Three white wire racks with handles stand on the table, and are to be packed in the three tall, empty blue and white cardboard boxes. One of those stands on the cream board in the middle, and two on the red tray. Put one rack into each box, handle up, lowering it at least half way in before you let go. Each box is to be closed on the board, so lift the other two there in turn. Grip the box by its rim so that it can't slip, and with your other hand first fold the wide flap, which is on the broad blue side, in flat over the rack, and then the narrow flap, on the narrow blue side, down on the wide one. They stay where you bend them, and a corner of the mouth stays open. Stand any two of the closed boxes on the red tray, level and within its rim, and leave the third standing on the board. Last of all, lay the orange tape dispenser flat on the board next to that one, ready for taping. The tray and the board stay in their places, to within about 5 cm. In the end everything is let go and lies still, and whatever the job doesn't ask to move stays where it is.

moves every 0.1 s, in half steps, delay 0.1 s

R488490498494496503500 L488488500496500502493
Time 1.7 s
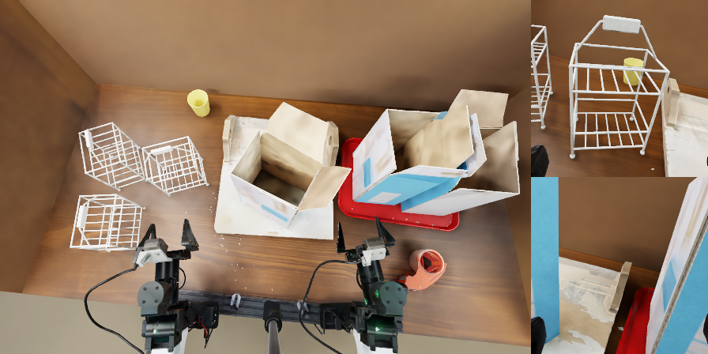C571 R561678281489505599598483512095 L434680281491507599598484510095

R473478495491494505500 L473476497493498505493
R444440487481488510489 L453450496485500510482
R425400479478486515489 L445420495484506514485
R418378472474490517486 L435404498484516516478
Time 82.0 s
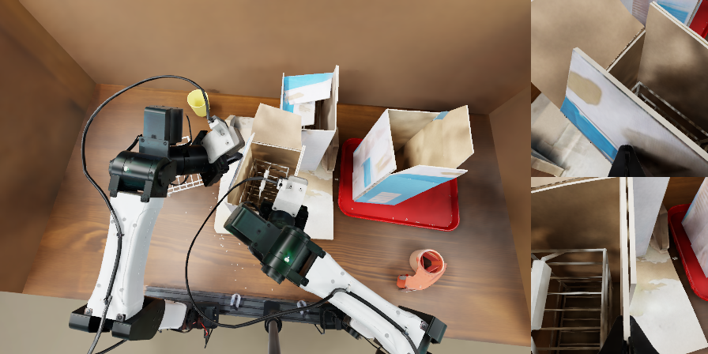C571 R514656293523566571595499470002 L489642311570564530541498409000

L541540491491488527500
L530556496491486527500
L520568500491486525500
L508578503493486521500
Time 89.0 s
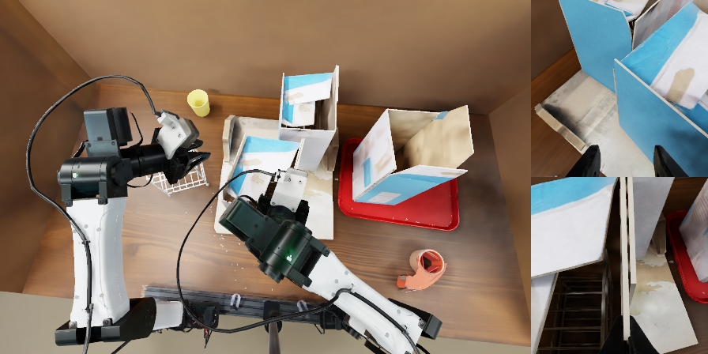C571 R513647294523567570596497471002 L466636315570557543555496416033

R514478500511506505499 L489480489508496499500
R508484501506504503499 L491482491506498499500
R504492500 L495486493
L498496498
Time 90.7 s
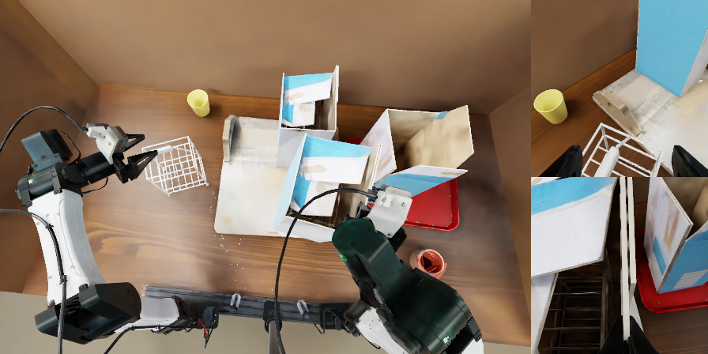C571 R553628278517563575596507473002 L424650324569535563567501426054

R552522447478464503499 L446556517510502483500
R533524460480464504499 L465546512506502487500
R517524472483464508499 L477540509503502490500
R500522488485462512499 L491530507499504492500
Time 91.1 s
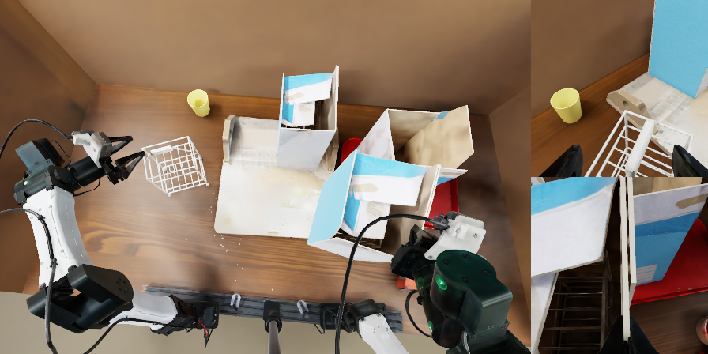C571 R572625268523564573594504467002 L417655326570529565568502426054

R492518501492462515499 L495528507497502492500
R489510511498460516499 L497526506497502494500
R488502520504460518499 L497522506497502494500
R495496525510460519499 L497524506495502495500
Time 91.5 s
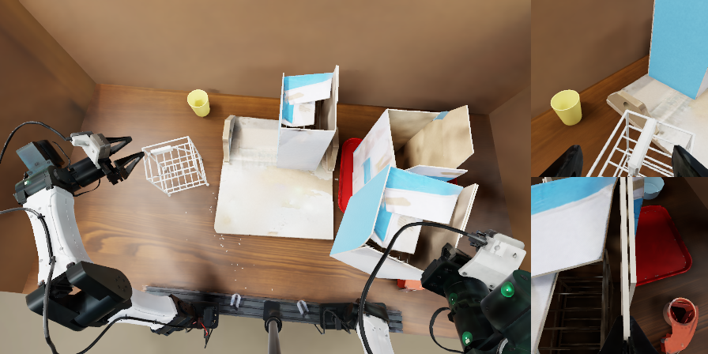C571 R586627260532568566590499457002 L416655326571527565567502426054

R504490534516460518499 L497524506495500495500
R527486541522460517499 L499520504496500497500
R548482548528460517499 L500510502
R575484551532456516499 L500508502
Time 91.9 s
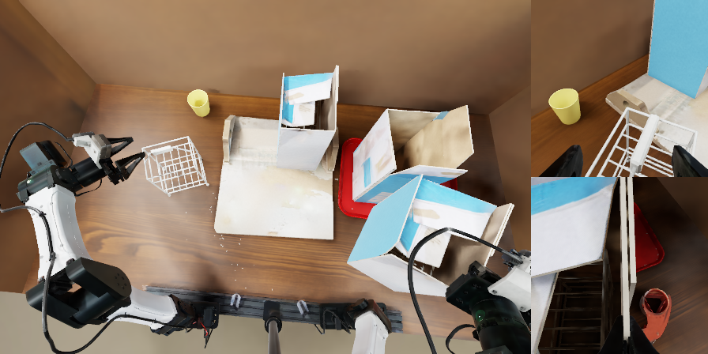C571 R597626252541568561585497447002 L416657326572526565567501426054

R591482553538454513499 L500506502
R600480558544452511499
R605482564546450510499
R595476579549450508499
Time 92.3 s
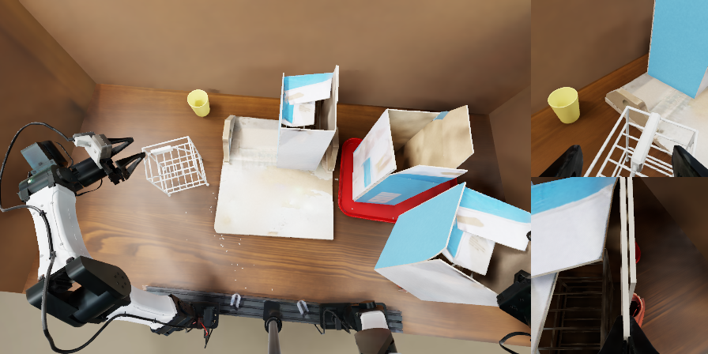C571 R619628249540571558583498445002 L416658327572526564567500426054

R588478590552450510499
R572486612550448514499
R562494627549448518499
R553502651547446520499
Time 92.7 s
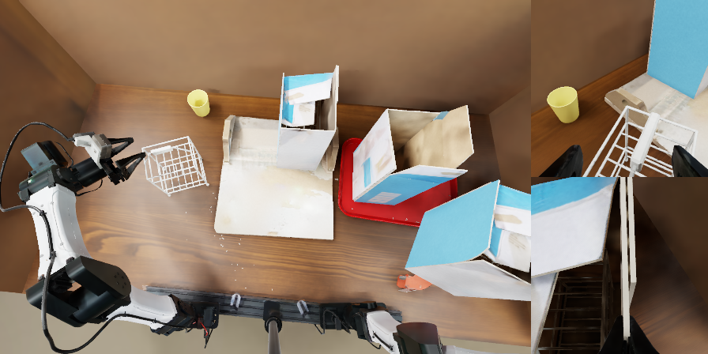C571 R641629253537569562588496452002 L416658327572527564567499426054

R539510668547444522499
R522520679544446527499
R508526680542448529499
R492534680538448530499
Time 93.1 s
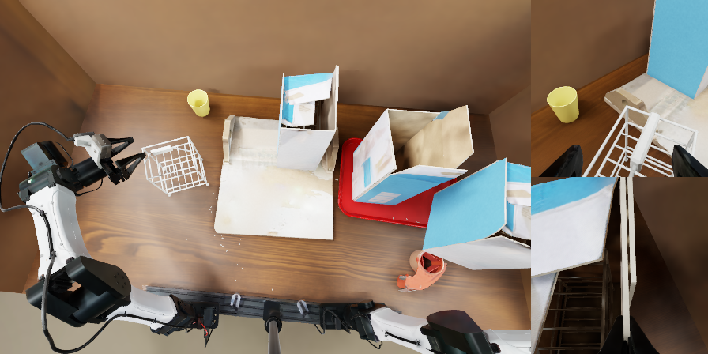C571 R655634272529567568593496464002 L416658327572527564567499426054

R482542678534448530499
R464544666532448528499
R453544657530448529499
R443538638530452529499
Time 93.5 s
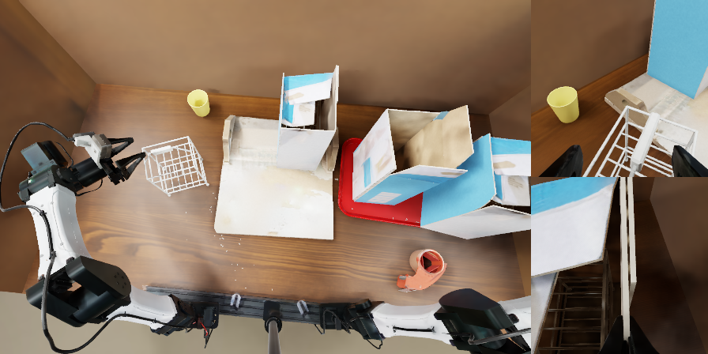C571 R659642291521566572596497474002 L416658327572527564567499426054

R435532623530454529499
R434532599528458529499
R431544579526462531499
R432562565524464533499
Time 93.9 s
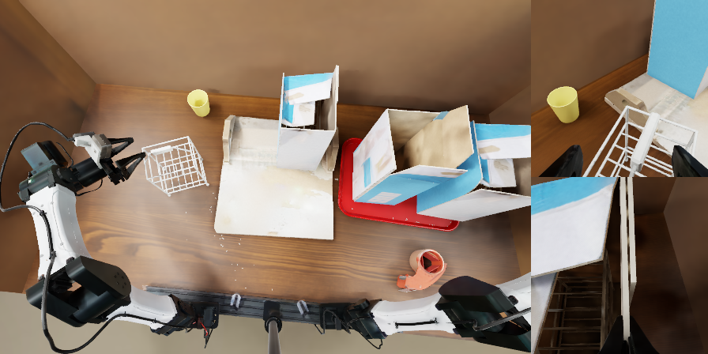C571 R659646303518565574598495481002 L416658327572526564567499426054

R428568553521464536499
R421546542520466534499
R421522542524466527499
R424516540523468525499
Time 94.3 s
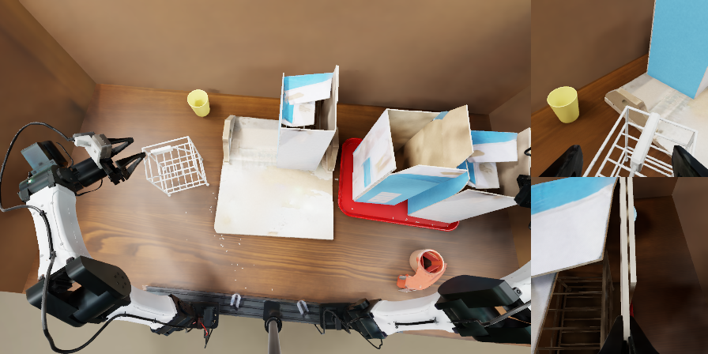C571 R660658305516567572598498480002 L416658327572526564567499426054

R428530533515468526499
R431538531511470527499
R435548530509470527499
R435546530509470527540
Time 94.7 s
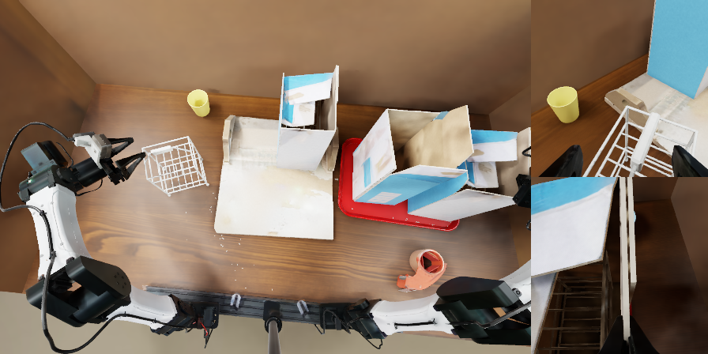C571 R660658305516567573598498480003 L416658327572526564567499426054

R435546530509470527540
R435548530509470527528
R435550530507470527506
R435556530508470529500
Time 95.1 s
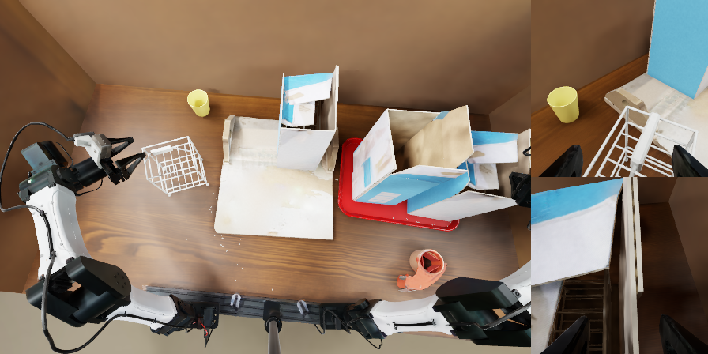C571 R660657305517566573598497480044 L416658327572526564567499426054

R437558530508470529500
R443548527507472527500
R455532524509476523500
R464514519506480519500
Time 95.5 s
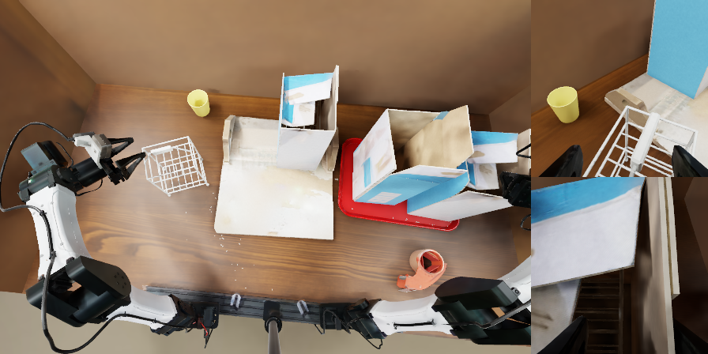C571 R656660307510566574599502485046 L416658327572526564567499426054

R471498514506484517500
R475462511506486515500
R479430511510488513500
R468406522515490506500
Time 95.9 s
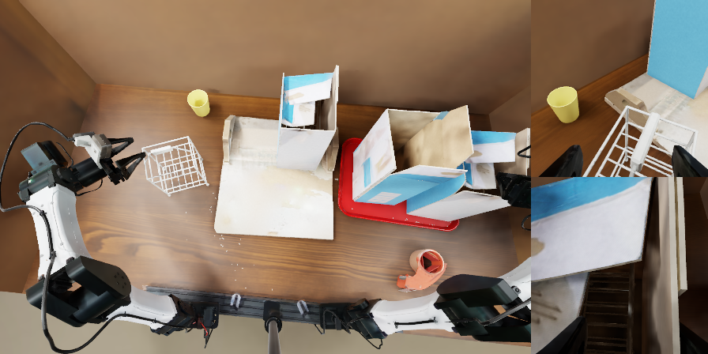C571 R653658306502570571599509488046 L416658327572526564567499426054

R456392532518492500500
R417382545520494498500
R390378554518496496500
R367372551518498496500
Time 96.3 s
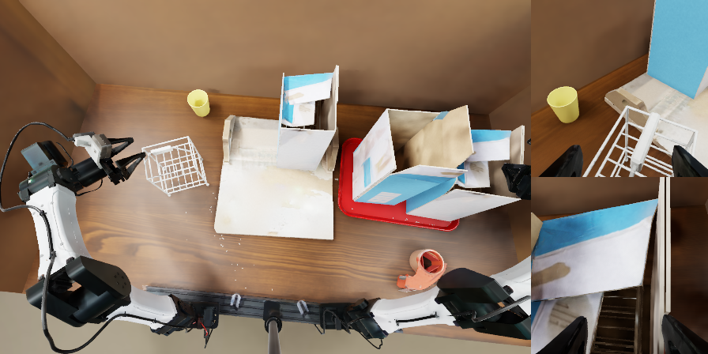C571 R647648309503569573599506490046 L416658327572526564567499426054

R354356544521500493500
R350368539519502494500
R357392532513508494500
R363434535506508497500
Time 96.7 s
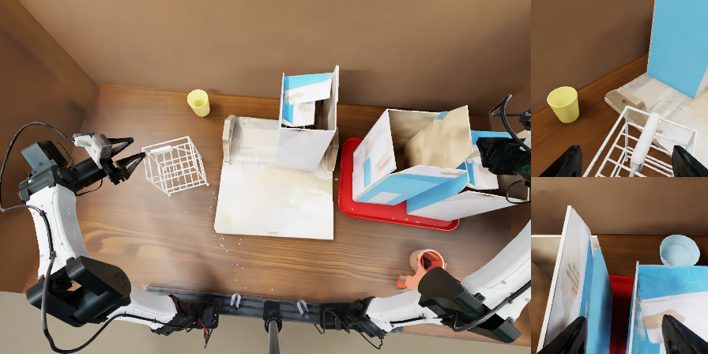C571 R618631321502565576600501496046 L416658327572526564567499426054

R370466540500510498500
R382504543492510501500
R395534545488512501500
R416554539486516504500
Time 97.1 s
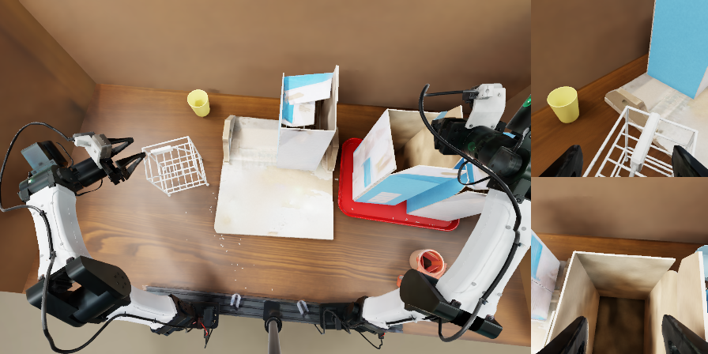C571 R594633330501570571600499500046 L416658327572526564567499426054

R427560531484516504500
R449550514488516503500
R463538507493516505500
R482524498497516504500
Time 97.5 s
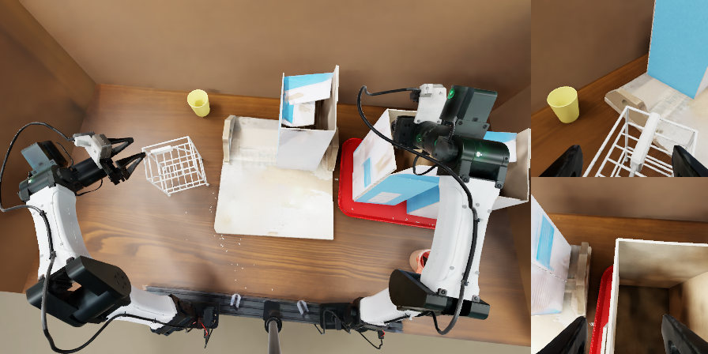C571 R582645334503578563600499497046 L416658327572526564567499426054

R492500497502514504500
R498478496508512503500
R500468498512508502500
R498466498513506504500
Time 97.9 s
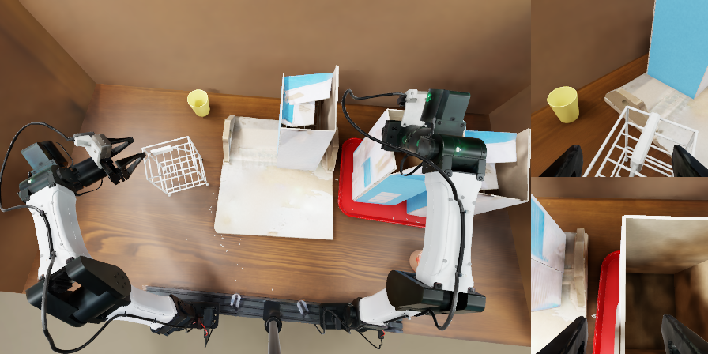C571 R581651333506581558600498492046 L416658327572526564567499426054

R498466498513504504500
R498468498511502505500
R498468498511502505500
R496472499511502505500
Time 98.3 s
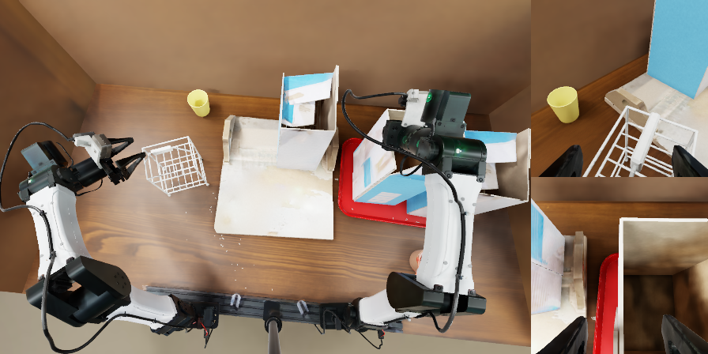C571 R581650333507580559600498491046 L416658327572526564567499426054

R496478500508500503500
R498488500
hold
hold
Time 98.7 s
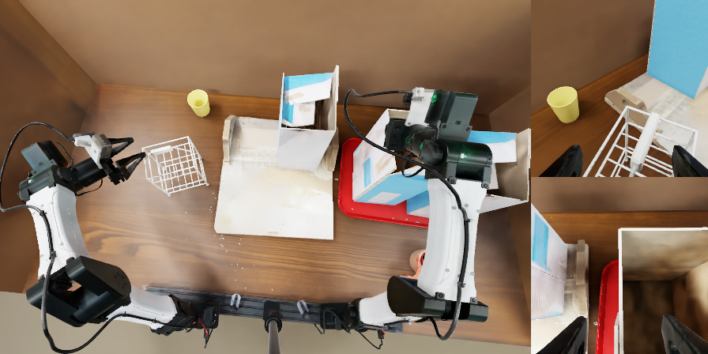C571 R581646333507578563599499490046 L416658327572526564567499426054

hold
hold
hold
hold
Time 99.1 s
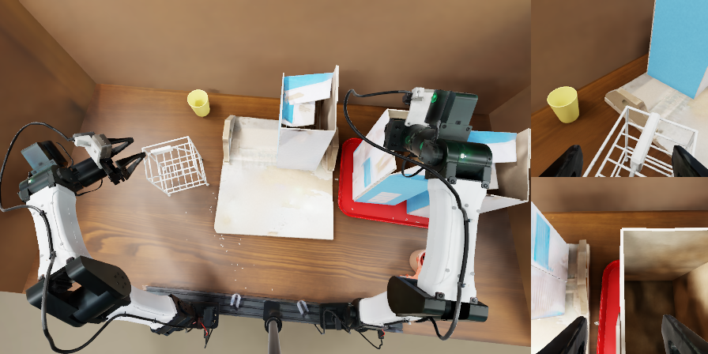C571 R580646333507578563600499490046 L416658327572526564567499426054

hold
hold
hold
R500504502
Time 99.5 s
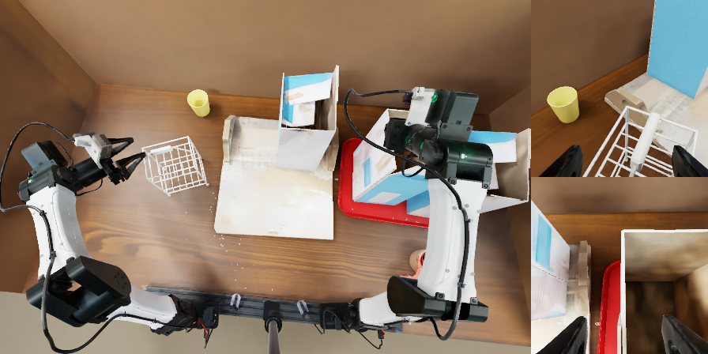C571 R580646333506577563600500490046 L416658327572526564567499426054

R500506502
R500506502
R500508502
R500506500
R500504500
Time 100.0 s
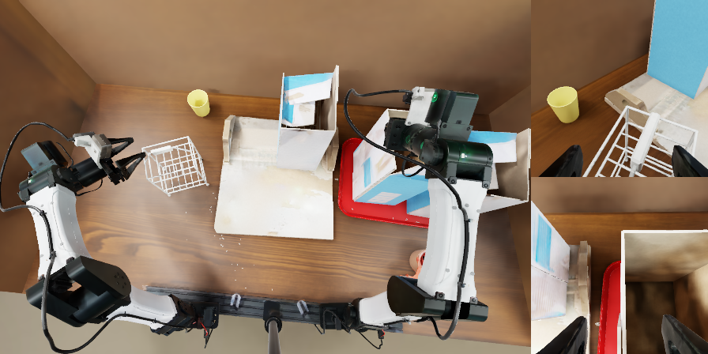C571 R580646333506577563600500490046 L416658327572526564567499426054

R500504500
R500504500
R503520506
R503534512498502500500
R504560518
R504574520
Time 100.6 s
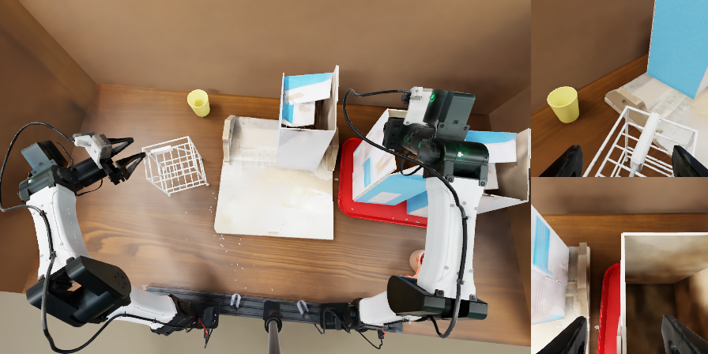C571 R581648335506577564600500490046 L416658327572526564567499426054

R504566514496504500500
R503548506
R502526502
R502514498
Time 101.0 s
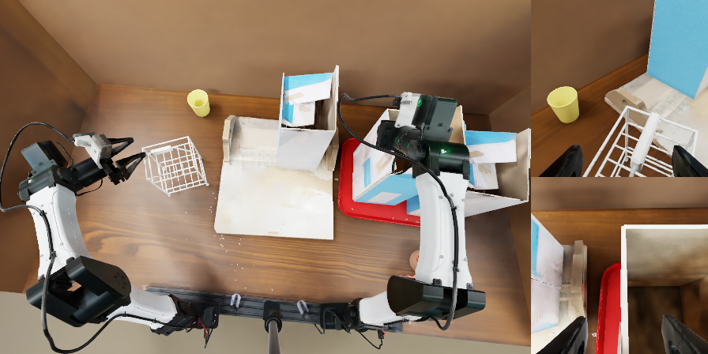C571 R581658338506578563600500490046 L416658327572526564567499426054

R501508496
R501506496
R501506496
R501506496
R501502496
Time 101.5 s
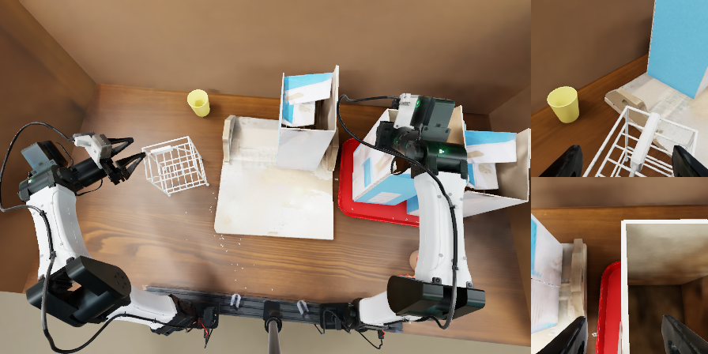C571 R581659338506578562599500490046 L416658327572526564567499426054

R501496496
R503496496
R501496496
R501496496
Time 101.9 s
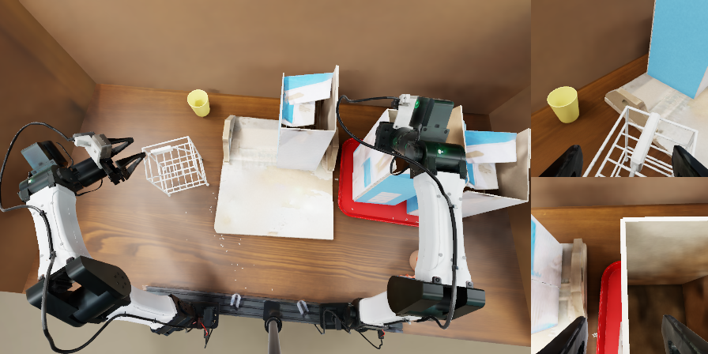C571 R581660338506578562599500489046 L416658327572527564567499426054

R501496496
R502496498
R502496498
R502496498
R502498498
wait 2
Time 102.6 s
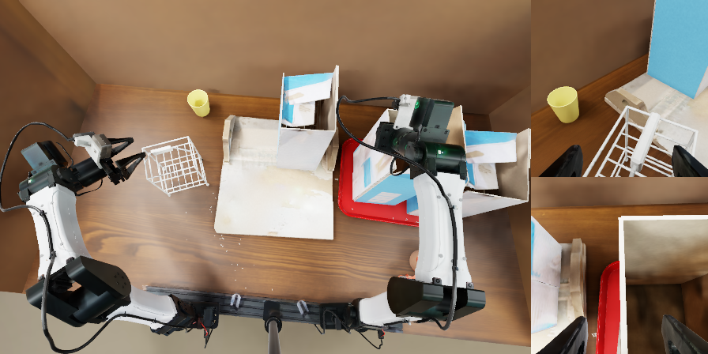C571 R581659338507578562599500489046 L416658327572527564567499426054

hold
hold
R500498500500498500460
R500498500500498500460
R498498500500498500477
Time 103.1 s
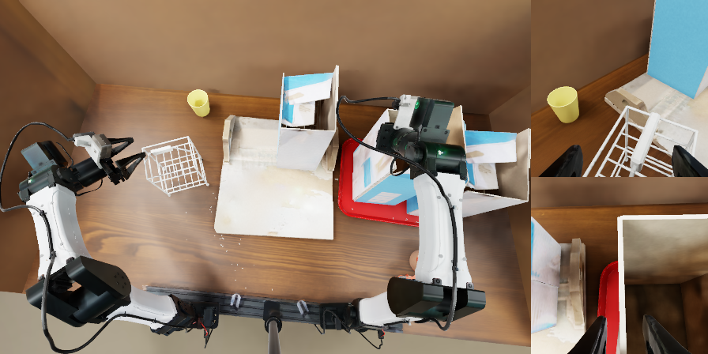C571 R581659338508578563599500488015 L416658327572527564567499426054

R499508504498498500495
R497508504
R497508504
R497508504
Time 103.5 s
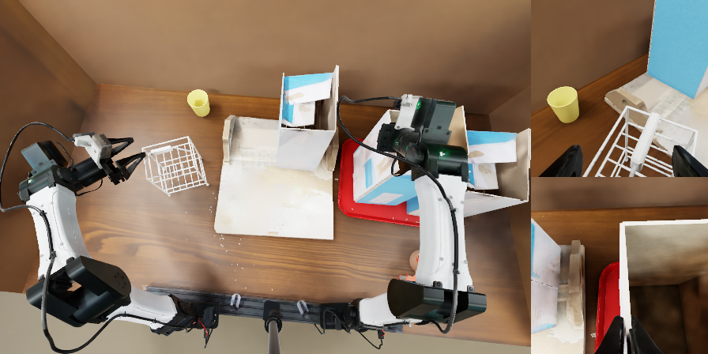C571 R581658337508577563599499488005 L416658327572527564567499426054

R498498500
R500486496
R497466490
R495448489
R492434487508498499496
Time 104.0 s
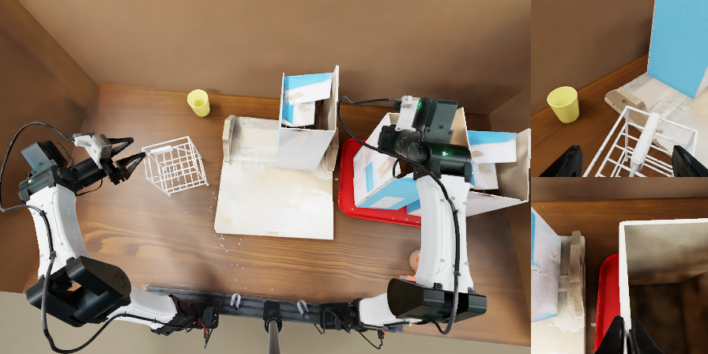C571 R581657334507580560599499489005 L416658327572527564567499426054

R492428485510496499496
R483436464508488499496
R475438447510480499496
R459436416512468499496
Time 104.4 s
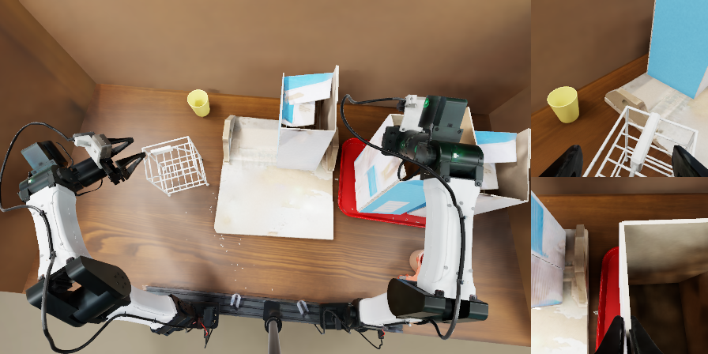C571 R580652330505581558600499492005 L416658327572527564567499426054

R446438390512460499496
R427446380512450499496
R413458388510444501496
R401472400508438501496
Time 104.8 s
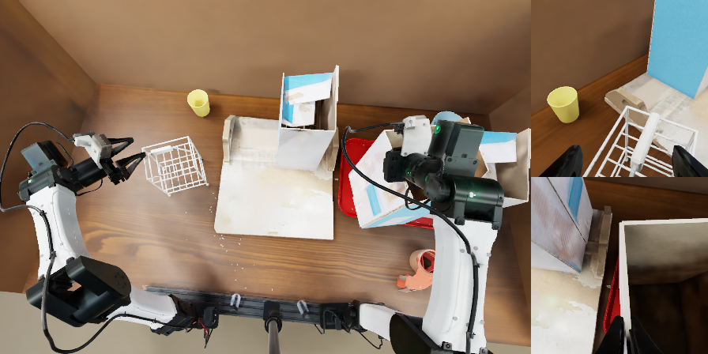C571 R572645313494580560599500510005 L416658327572527564567499426054

R388480411508434503496
R385484420508432503496
R388484423506432503496
R393486435506434503496
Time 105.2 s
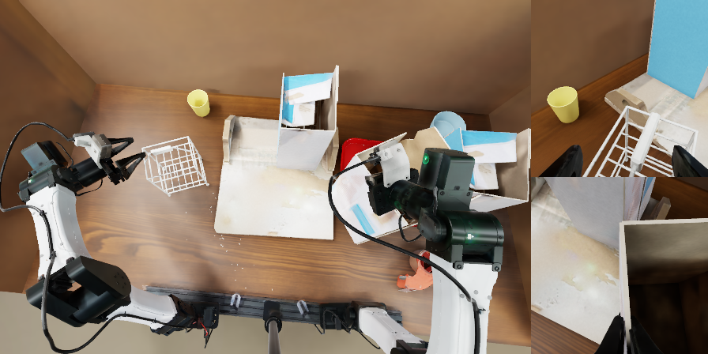C571 R555643298475580555591501541005 L416658327572527564567499426054

R396490444508434503496
R400492454508434503496
R402494456506434503496
R403494464507434505496
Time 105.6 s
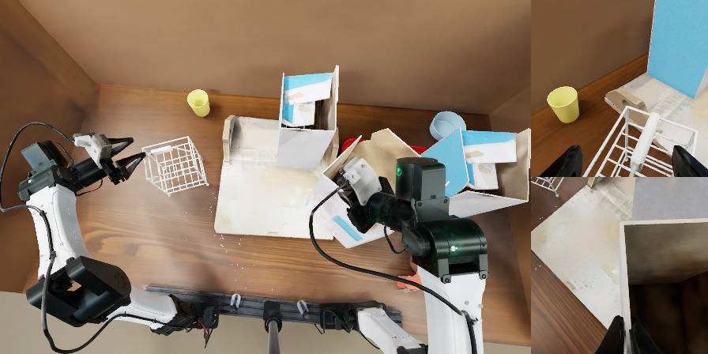C571 R539643290458580543573501569005 L416658327572527564567499426054

R404496474507436505496
R403498480507436505496
R403494482507436505496
R413492483509442507496
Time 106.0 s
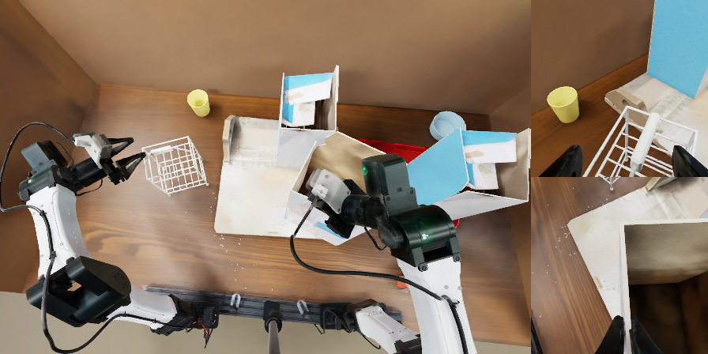C571 R525646285446580526546503588005 L416658327572527564567499426054

R424494485509448509496
R446506489509462509496
R459514491509472507496
R473528495507482507496
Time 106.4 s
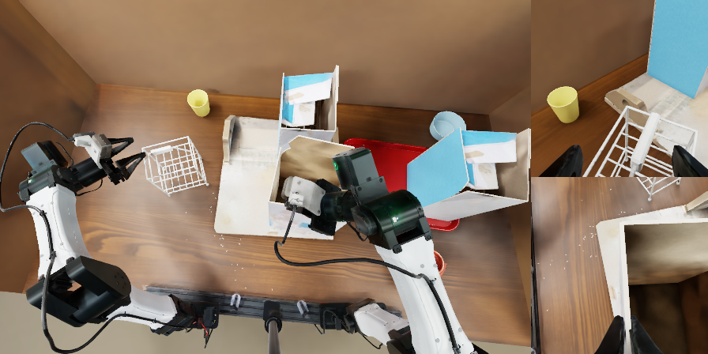C571 R514649283440579513523501597005 L416658327572527564567499426054

R483538492503488506496
R489528489501492506496
R493514489502494504496
R491510493500494504496
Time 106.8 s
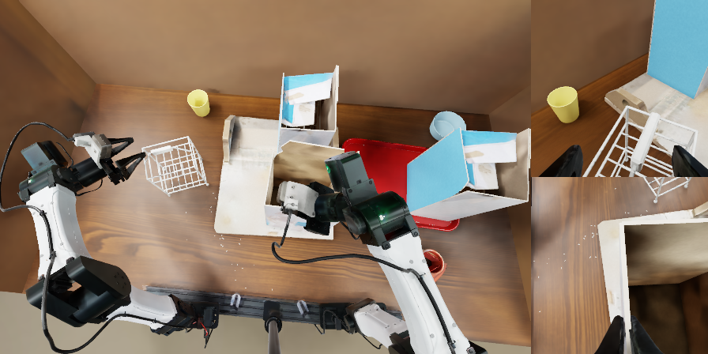C571 R513655283439579512520501598005 L416658327572527564567499426054

R491508495
R489508495
R489506495
R489506495
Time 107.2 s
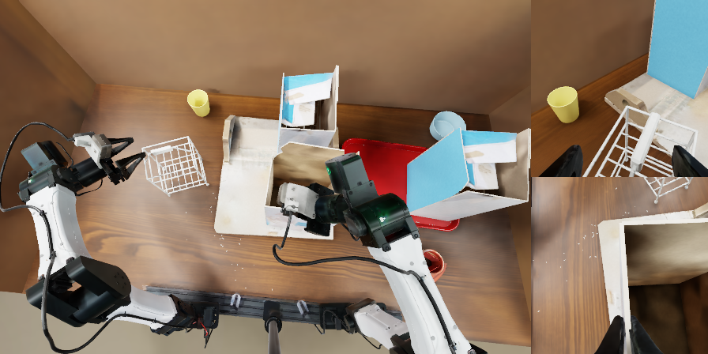C571 R513655283439579512519500598005 L416658327572527564567499426054

R491506495
R491506495
R492506497
R492506497
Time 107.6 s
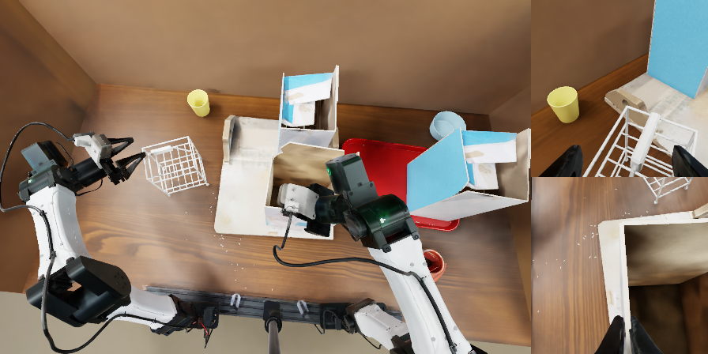C571 R513655283439578512519500598005 L416658327572527564567499426054

R492506497496498502540
R492506497496498502540
R492504497498498502527
R494498501
